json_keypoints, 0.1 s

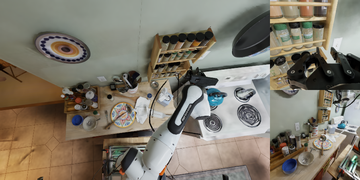R 624 -437 549, 95 -20 -25, -21 -98 0, 39. Camera 286 -25 1206, 30 -1 -96, -4 -100 0
{"arm": {"points": [509.8, -413.2, 578.1, 629.7, -408.1, 548.6, 617.5, -466.3, 548.7]}}

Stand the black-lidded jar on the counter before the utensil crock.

{"arm": {"points": [523.4, -414.3, 583.3, 642.8, -408.9, 551.5, 630.4, -467.3, 551.3]}}
